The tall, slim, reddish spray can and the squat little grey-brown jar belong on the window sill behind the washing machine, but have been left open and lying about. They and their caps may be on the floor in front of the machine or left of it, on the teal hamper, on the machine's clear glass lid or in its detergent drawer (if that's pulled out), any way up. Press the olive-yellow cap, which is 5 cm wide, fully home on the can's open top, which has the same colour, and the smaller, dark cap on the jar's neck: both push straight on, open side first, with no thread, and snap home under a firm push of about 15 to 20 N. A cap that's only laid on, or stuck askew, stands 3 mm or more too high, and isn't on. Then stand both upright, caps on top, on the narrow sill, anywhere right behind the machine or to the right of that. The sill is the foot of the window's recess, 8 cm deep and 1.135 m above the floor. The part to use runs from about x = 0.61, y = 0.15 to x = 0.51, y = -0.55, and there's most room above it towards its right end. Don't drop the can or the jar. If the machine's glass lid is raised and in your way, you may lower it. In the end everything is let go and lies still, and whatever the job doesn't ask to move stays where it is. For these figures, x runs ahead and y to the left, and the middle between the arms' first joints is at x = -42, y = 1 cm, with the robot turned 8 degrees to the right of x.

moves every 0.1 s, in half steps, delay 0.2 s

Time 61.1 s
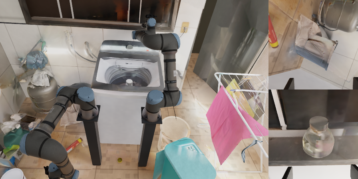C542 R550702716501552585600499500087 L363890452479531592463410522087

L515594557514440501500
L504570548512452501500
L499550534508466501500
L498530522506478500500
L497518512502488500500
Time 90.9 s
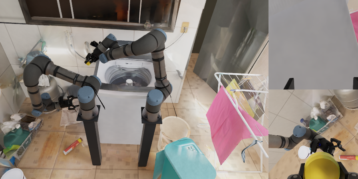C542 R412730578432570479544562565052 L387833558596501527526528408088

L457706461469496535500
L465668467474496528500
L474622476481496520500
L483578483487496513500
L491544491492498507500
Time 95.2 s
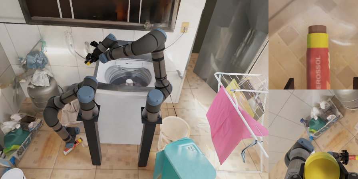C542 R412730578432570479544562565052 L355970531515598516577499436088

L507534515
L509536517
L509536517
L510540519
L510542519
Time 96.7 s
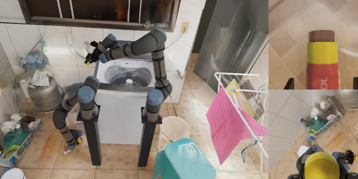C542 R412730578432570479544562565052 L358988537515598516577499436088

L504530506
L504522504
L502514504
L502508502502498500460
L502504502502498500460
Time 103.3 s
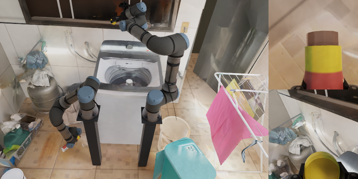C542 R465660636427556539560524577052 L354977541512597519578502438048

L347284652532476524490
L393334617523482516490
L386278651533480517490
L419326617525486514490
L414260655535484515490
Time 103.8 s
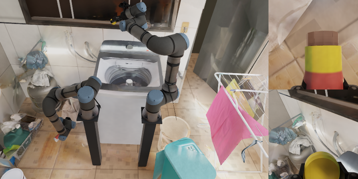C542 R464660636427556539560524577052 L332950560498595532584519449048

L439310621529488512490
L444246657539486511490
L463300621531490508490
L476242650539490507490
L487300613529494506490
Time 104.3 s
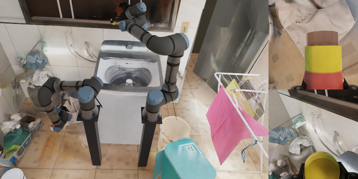C542 R464660636427556539560524577052 L319919581488588546586533460048

L503252634537494505490
L508312600528496502490
L525276614534496501490
L541264613536498499490
L537310589528498500490
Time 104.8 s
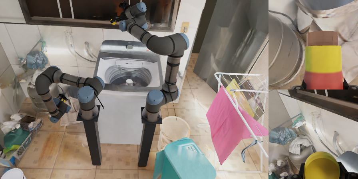C542 R464660636427556539560524577052 L317888598483579559586541469048

L542320581526500500490
L537362561520500498490
L529404542514502499490
L520440527510502499490
L511468515
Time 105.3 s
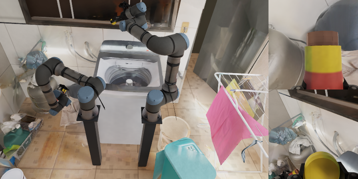C542 R464660636427556539560524577052 L321859612483569570586545477048

L507484508
L504492504
L504496502
hold
hold
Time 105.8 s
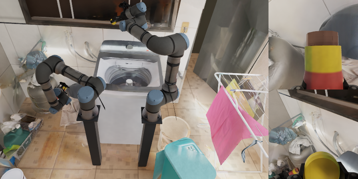C542 R464660636427556539560524577052 L324852615483566573586546478048

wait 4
L499484514502500502490
L502432550509502507490
L514350607521508516490
L541250669538514527490
L542276649534514523490
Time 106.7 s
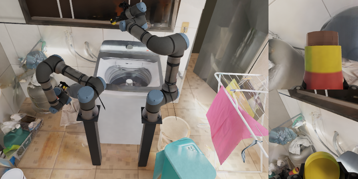C542 R464660636427556539560524577052 L324850616483565574586546478048

L539326613527512518490
L577264640538518521490
L565316607529514516490
L630206654548524522490
L612260622539520517490
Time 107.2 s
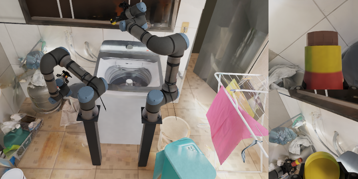C542 R464660636427556539560524577052 L330818638482550585578560482048

L591314589529516512490
L659232608543526515490
L631288582535520511490
L609328564529518510490
L690236573545530513490
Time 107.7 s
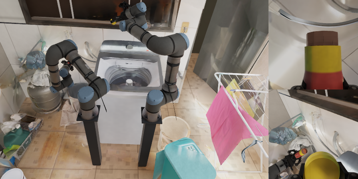C542 R464660636427556539560524577052 L346783656487530594571569487048

L657288552537524509490
L630328540531520508490
L713244531545532509490
L672298521535526505490
L641336513529522506490
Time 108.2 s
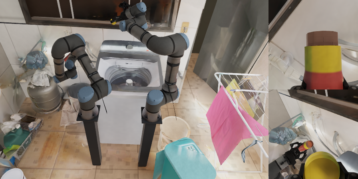C542 R464660636427556539560524577052 L368750666498511599566575493048

L720266493543536507490
L678314488535528505490
L645352487526524504490
L711294457538534503490
L668340463530528502490
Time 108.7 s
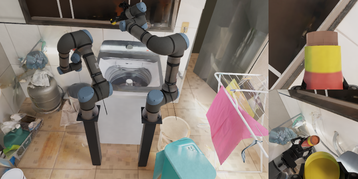C542 R464660636427556539560524577052 L396719668513492599562578498048

L737280425542540503490
L685330435532532501490
L717308407538538503490
L661360425528530502490
L666362413528530502490
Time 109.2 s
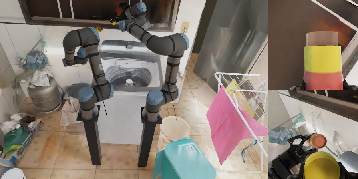C542 R464660636427556539560524577052 L425692661529475592561579502048

L634388423524526500490
L598420440518518501490
L561450461512512501490
L532472477506506500490
L515488489
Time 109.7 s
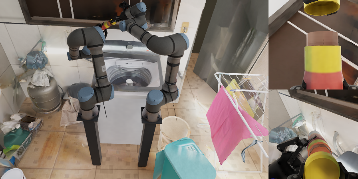C542 R464660636427556539560524577052 L447672649542463583561579504048

L508494495
L504498498
hold
hold
hold
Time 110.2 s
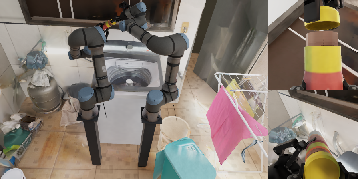C542 R464660636427556539560524577052 L450670647544462581561579504048

hold
R496502500
R494504500500498502490
R492506501
R490506503500498504490
R492508501
R494506500
R494506502
R492506503
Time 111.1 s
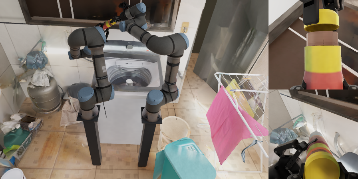C542 R464660637426555539559524577052 L450670647544461581561579504048

R492508505
R490508505
R488508505
R488508505
R488508505
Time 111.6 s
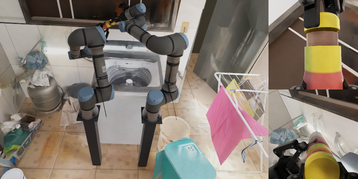C542 R463661637426555539558524577052 L450670647544462581561579504048

R490506505
R490506505
R490506505
R488508505
R488508505
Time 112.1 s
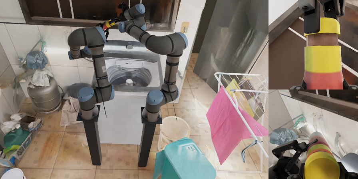C542 R461662638426555539558525577052 L450670647544462581561579504048

R488508505
R488506505
R488506505
R488506505
R488506505
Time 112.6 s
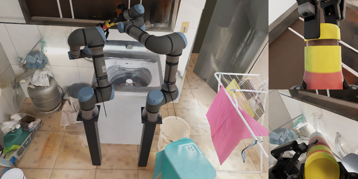C542 R460663638426555539558525577052 L450670647544462581561579504048

R488508505
R488508505
R488510505
R490508503
R492506503
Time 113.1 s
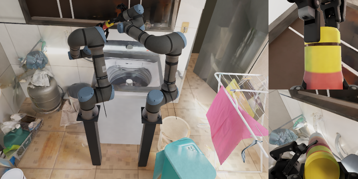C542 R459664639426555539559524577052 L450670648543462581561579504048

R490506503
R490508503
R490508503
R490510503 L504498498
R490510503 L504498498
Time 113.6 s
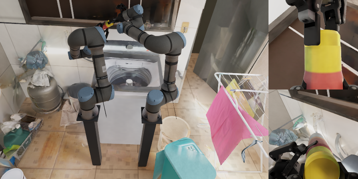C542 R458664640426554539559524577052 L450670648543462582562579504048

R488510503 L506498498
R488512503 L506498498
R488512503 L508498495
R500500500 L508498495
R500500500 L508498495
L508496495
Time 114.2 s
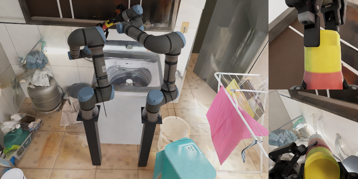C542 R457665640426554539559524577052 L449670648543462582562579504048

L508498495
L508498495
L506498496
L506498498
R500500500502500500536 L506498498
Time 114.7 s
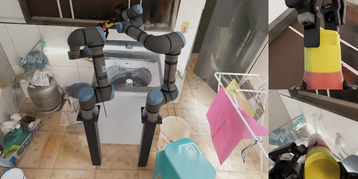C542 R457665640426555539559525577052 L449670648543462582562579504048

R500500500502500500536 L506498498
R500500500502500500536 L506498498
R500500500502500500536 L506498498
R498500498500500500530 L504498498
R498500498500500500515
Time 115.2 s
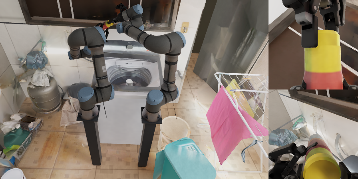C542 R457665640426555539559524577065 L450670648544462581561579504048

hold
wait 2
R523482490
R568452469
R589436455
R581444460
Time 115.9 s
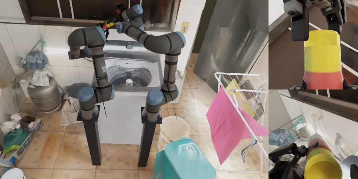C542 R458664640426555539559524577087 L450670647544461581561579504048

R558460471
R535478483
R517490493
R510496497
R506500500
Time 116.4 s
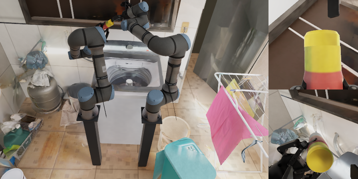C542 R468657635426555539559524577087 L450670647544462581561579504048

R502500500
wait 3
L497498508
L490494529498500494490
L483486564493500485490
L474478602488500475490
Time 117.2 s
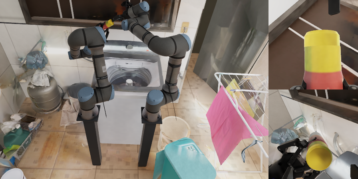C542 R469656634426555539559524577087 L450670648544462581561579504048

L467472643485498465490
L464466679480498455490
L466464709478496448490
L472466731475496442490
L483470744473494436490
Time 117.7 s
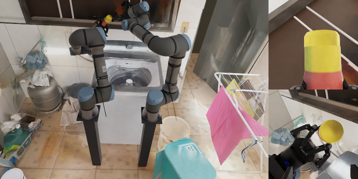C542 R468657634426555539559524577087 L446666664538461584572570500048

L496476749471492434490
L509482744471492434490
L522490731471490434490
L535498714471490436490
L545504691473490440490
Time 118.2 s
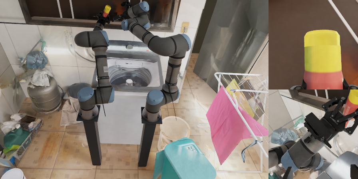C542 R468657634426555539559524577087 L443662700523463590590543495048

L551510665476488446490
L555514636478488452490
L553516608481490459490
L547516583485492467490
L537512557490494477490
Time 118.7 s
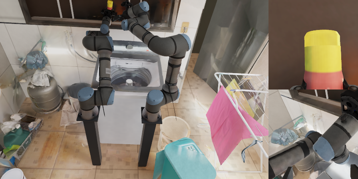C542 R468657634426555539559524577087 L450662728507471596599513496048

L525510534493496485490
L516506519495498490490
L509504509
L504502506
L502502504
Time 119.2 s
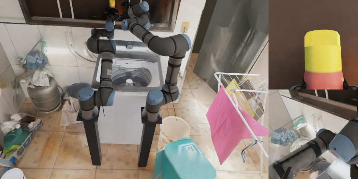C542 R468657634426555539559524577087 L454664736501476597600501499048

hold
hold
hold
hold
hold
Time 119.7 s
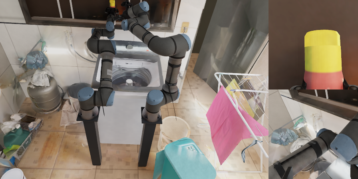C542 R468657634426555539559524577087 L455664737501477597600500499048

hold
L500502498
L500504498
L500506498
L500508500
L500506500
L500508500
L500510500
L500510500
L500510500
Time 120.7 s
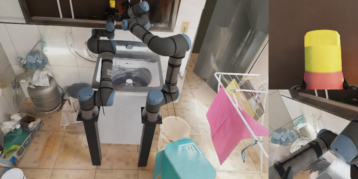C542 R468657634426555539559524577087 L455665737501477597600500499048

L500510500
L500508500
L500508500
L500510500
L500510500
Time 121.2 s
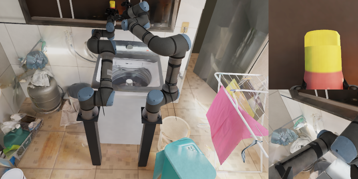C542 R468657634426555539559524577087 L455666737501477597600500499048

L500510500
L500508500
L500508500
L500510500
L500510500
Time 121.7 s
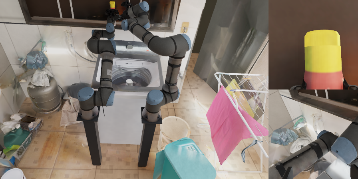C542 R468657634426555539559524577087 L455667737501477597600500499048

L500510500
L500508500
L500508502
L500510502
L500510502
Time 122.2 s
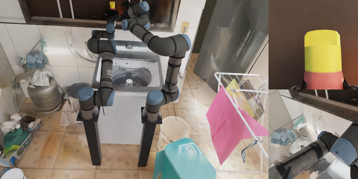C542 R468657634426555539559524577087 L455668737501477597600500499048

L500510500
L500510500
L500512502
L500514502
L500500500
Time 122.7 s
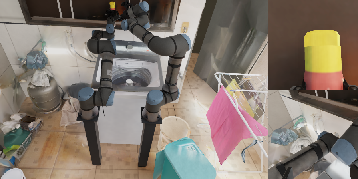C542 R468657634426555539559524577087 L455669737501476597600500499048

hold
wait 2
L500500500500500500540
L500500500500500500540
L500500500500500500540
L500500500500500500540
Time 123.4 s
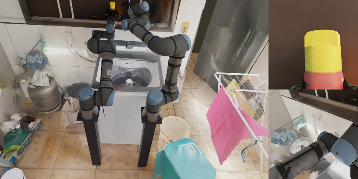C542 R468657634426555539559524577087 L455669737501476597600500499048

L500500500500500500534
L500500500500500500519
hold
hold
hold
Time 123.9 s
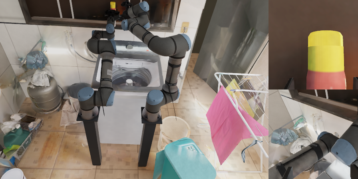C542 R468657634426555539559524577087 L455669737501476597600500499088

L499498492
L500490472
L499482442
L499468408
L499466382
L498468374
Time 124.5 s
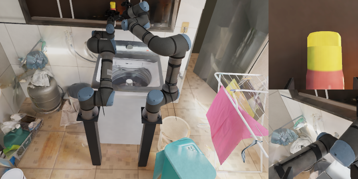C542 R468657634426555539559524577087 L455668734501476597600500499088

L497474388
L498482418
L498488448
L498492472
L497494486
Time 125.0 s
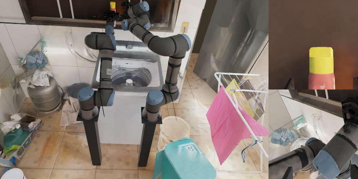C542 R468657634426555539559524577087 L455665718501476597600500499088

L497494492
L498496496
hold
hold
hold
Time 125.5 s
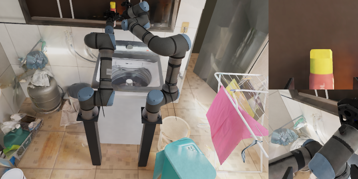C542 R468657634426555539559524577087 L455664715501476597600500499088

hold
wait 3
L500504502
L500504502
L500504502
hold
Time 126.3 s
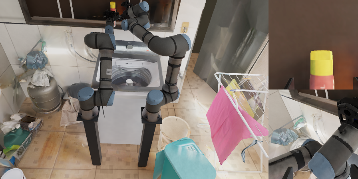C542 R468657634426555539559524577087 L455663715501476597600500499088

hold
hold
hold
hold
hold
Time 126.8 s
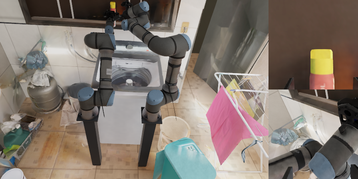C542 R468657634426555539559524577087 L455664715501476597600500499088

done
